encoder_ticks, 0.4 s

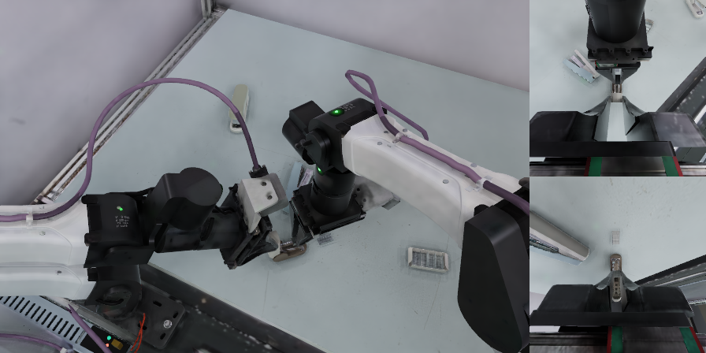R joints 58 131 110 -69 0 101, 214 91 52, -1 0 -100, -69 -72 1, 11. L joints -47 34 8 -3 -3 0, 173 132 80, 64 -61 -47, -69 -72 -1, 22. Camera -120 -2 704, 52 25 -82, 44 -90 0
2703,3540,3298,1259,2048,3197,11,1518,2434,2144,2010,2014,2045,22

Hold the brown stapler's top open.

2703,3541,3294,1265,2048,3208,8,1518,2434,2144,2010,2014,2045,11
